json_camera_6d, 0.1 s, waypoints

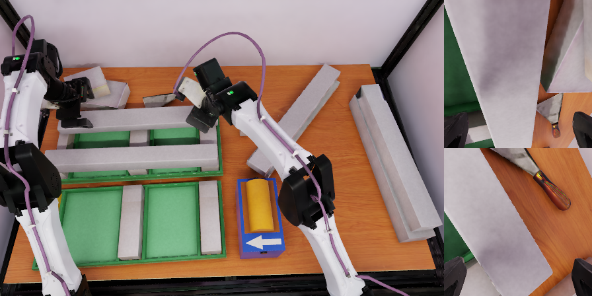R -57 -115 905, -34 -5 94, 48 -87 13, 83. L -374 -104 894, 20 24 95, -6 -96 26, 83. Camera 870, 2 -47 -88
{"right": {"position": [-0.057, -0.115, 0.905], "rotation": [-0.812, -0.490, -0.317, 0.475, -0.871, 0.127], "gripper": 0.083}, "left": {"position": [-0.374, -0.104, 0.894], "rotation": [-0.977, 0.106, 0.184, -0.056, -0.964, 0.258], "gripper": 0.083}}

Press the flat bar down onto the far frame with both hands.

{"right": {"position": [-0.057, -0.115, 0.905], "rotation": [-0.813, -0.487, -0.319, 0.472, -0.872, 0.130], "gripper": 0.043}, "left": {"position": [-0.374, -0.103, 0.896], "rotation": [-0.978, 0.102, 0.183, -0.052, -0.964, 0.262], "gripper": 0.042}}
